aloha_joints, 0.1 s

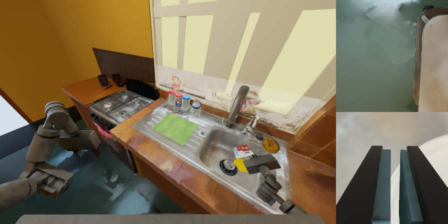R joints 101 -73 63 73 -39 -46 36, 495 -566 120, 77 -40 -51, 4 82 -58, 3. L joints -128 -79 115 -112 -39 139 -44, 402 401 292, -2 -2 -100, -2 -100 2, 82. Torso joints 59. Base. Camera 71 2 809, 80 0 -60, 0 -100 0
[-2.241, -1.380, 1.999, -1.959, -0.684, 2.427, -0.762, 1.00, 1.771, -1.275, 1.106, 1.275, -0.686, -0.811, 0.637, 0.03, 0.059, 0.000, 0.000, 0.000]

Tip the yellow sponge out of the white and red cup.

[-2.241, -1.380, 1.999, -1.959, -0.684, 2.427, -0.762, 1.00, 1.771, -1.275, 1.106, 1.276, -0.686, -0.814, 0.637, 0.00, 0.059, 0.000, 0.000, 0.000]
